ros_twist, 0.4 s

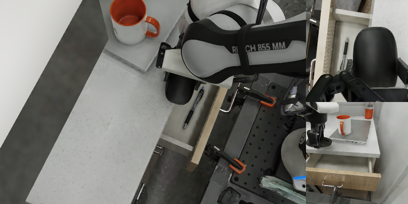R 368 6 231, 4 28 -96, 98 19 10, 66. Camera 294 311 1058, 13 -27 -95, -90 -43 0

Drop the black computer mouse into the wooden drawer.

twist: {linear: {x: -0.028, y: -0.117, z: 0.000}, angular: {x: 0.02, y: -0.04, z: -0.11}}
gripper: {position: 0.026}
